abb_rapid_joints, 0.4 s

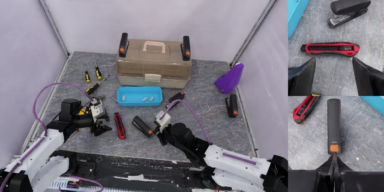R joints 55 59 16 17 3 1, 181 -58 96, 55 71 -44, 79 -62 0, 0. L joints -4 50 20 -14 53 38, 203 165 108, 37 -83 -41, -91 -41 1, 60. Camera -127 -19 854, 55 3 -83, 7 -100 1
T_ROB_R: MoveAbsJ [54.8,58.6,15.8,16.6,3.3,1.3], vmax, fine, tool0;
T_ROB_R: g_MoveTo 0.0;
T_ROB_L: MoveAbsJ [-3.9,50.0,19.8,-14.2,53.4,38.3], vmax, fine, tool0;
T_ROB_L: g_MoveTo 59.8;

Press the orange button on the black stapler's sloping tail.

T_ROB_R: MoveAbsJ [54.5,70.3,17.5,25.6,2.7,0.9], vmax, fine, tool0;
T_ROB_L: g_MoveTo 60.1;
